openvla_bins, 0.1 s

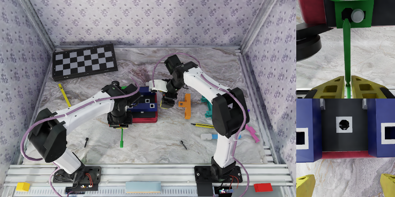R 67 -5 991, -41 45 79, 0 -87 49, 76. L -114 124 916, 1 55 83, 100 -3 1, 5. Camera 953, 0 -50 -86

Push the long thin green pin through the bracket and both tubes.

128 128 128 128 128 129 208 128 128 128 128 128 128 0
